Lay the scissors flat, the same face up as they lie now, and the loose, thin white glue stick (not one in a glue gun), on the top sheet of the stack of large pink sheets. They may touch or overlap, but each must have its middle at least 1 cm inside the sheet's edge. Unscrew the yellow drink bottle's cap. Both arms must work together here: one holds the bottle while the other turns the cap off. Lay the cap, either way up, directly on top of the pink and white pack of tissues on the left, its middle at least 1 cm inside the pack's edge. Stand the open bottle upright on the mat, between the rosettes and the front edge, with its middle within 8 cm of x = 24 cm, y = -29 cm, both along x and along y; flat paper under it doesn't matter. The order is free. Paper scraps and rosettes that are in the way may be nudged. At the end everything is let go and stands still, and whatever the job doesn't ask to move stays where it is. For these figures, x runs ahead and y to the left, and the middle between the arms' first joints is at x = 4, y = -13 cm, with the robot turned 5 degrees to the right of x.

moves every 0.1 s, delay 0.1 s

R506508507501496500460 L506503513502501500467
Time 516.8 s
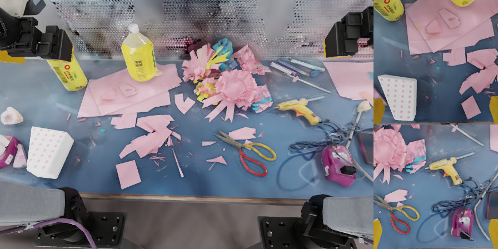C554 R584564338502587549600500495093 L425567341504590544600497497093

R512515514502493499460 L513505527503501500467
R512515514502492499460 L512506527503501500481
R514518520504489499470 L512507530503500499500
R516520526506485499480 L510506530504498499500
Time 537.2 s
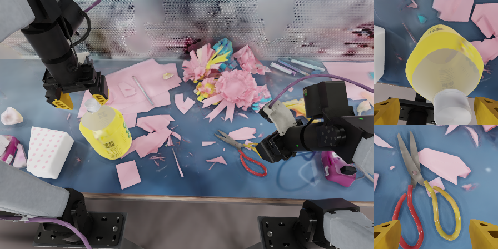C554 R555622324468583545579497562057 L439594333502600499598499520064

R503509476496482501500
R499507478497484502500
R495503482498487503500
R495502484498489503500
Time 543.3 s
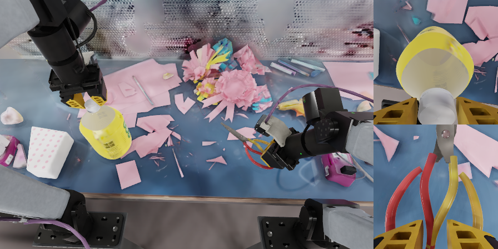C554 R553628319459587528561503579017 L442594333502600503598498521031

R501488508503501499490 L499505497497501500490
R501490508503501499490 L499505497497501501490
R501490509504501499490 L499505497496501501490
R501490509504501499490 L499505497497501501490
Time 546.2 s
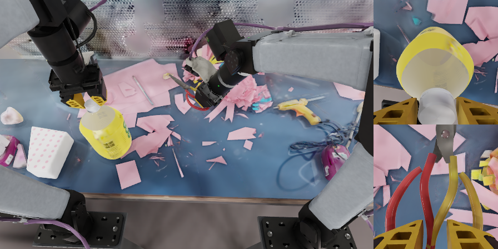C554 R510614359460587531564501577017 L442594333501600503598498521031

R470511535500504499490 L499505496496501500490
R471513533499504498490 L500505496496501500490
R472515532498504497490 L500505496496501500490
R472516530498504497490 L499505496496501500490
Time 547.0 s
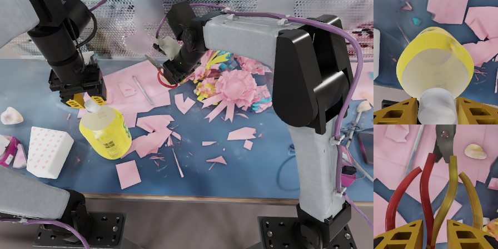C554 R487613380459584535566501575017 L442594333501600503598498521031

R477534526496503495490 L499505496496501500490
R483547520496503495490 L500505496496501500490
R489557515496502494490 L499505496496501500490
R494563510496502494490 L499505496496501500490
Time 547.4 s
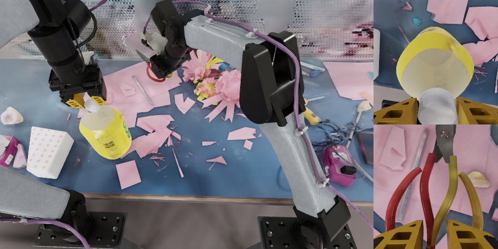C554 R477619389460585535567502574017 L442594333501600503598498521031

R495559511498502496490 L499505497496501501490
R496553511499502497490 L499505496496501500490
R496540511 L499505496496501500490
R497532510503501499490 L499505496496501500490
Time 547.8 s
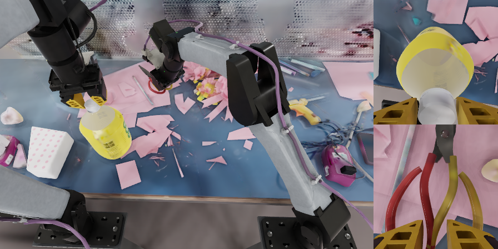C554 R476631389463588531568503573017 L442594333501600503598498521031

R497524509503501500490 L499505496496501501490
R498521508503501499490 L499505496496501501490
R500522506501501498514 L499505496496501500490
R502523504501501498509 L500505496496501500490
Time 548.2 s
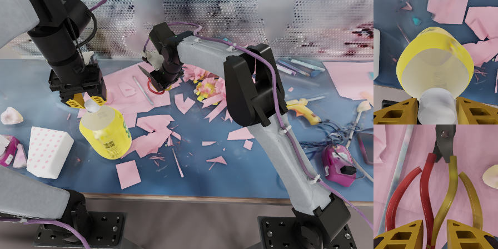C554 R475632391462586533568502573017 L442594333501600503598498521031

R502523504501501498507 L500505496496501500490
R503524503 L499505496496501500490
R509513496498501497500 L499505497496501500490
R513499490497501496500 L499505496496501500490
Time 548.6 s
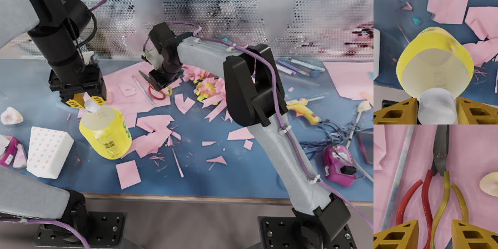C554 R474632392461585535568501573025 L442594333501600503598498521031

R518475482498500498500 L499505496496501500490
R522449477 L499505496496501500490
R521430465506500505540 L499505496496501500490
R512430477509500507540 L499505496496501500490
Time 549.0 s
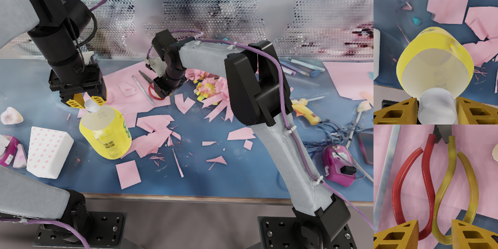C554 R480632385465589531569502573043 L442594333501600503598498521031

R508432471512499511540 L499505496496501500490
R499447473515499515529 L499505496496501500490
R501463461514499515519 L499505496496501500490
R496463462516499518505 L499505496496501500490
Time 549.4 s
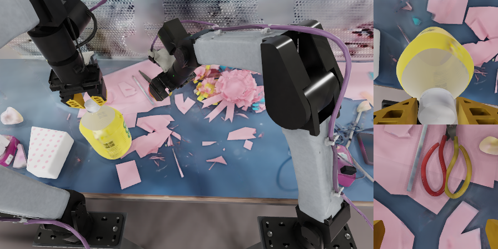C554 R485621372459583537568501574092 L442594333501600503598498521031

R491456467519499521500 L499505497496501500490
R490453470521499522500 L499505496496501500490
R491452471521500523500 L499505496496501500490
R492452471521500523500 L499505497496501500490
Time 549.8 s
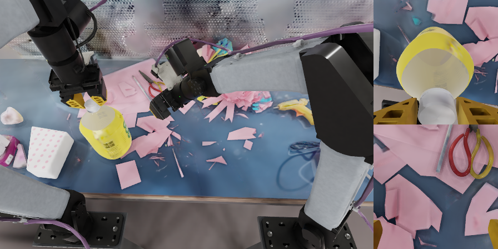C554 R484618359448574543566502575092 L442594333501600503598498521031

R493454470521500522500 L499505496496501500490
R494454469521500522500 L499505496496501500490
R494454468521501523500 L499505496496501500490
R494453468520501523500 L499505497496501500490
